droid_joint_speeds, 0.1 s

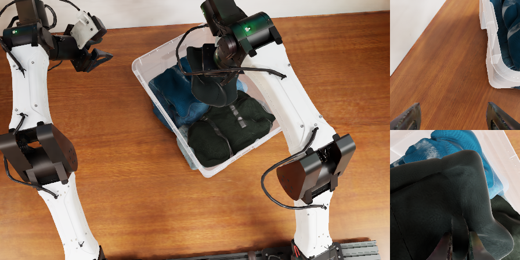R joints 23 122 132 -78 4 24, 451 -75 229, 35 8 -93, -2 -100 -9, 11. L joints 8 140 140 -65 45 64, 564 221 175, 39 -65 -65, -88 -46 -7, 56. Camera 39 20 903, 35 -3 -94, -8 -100 0

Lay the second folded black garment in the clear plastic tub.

[0.00, 0.30, 0.14, -0.13, 0.01, -0.01, 1.00, 0.00, 0.00, 0.00, 0.00, 0.00, 0.00, 0.42]
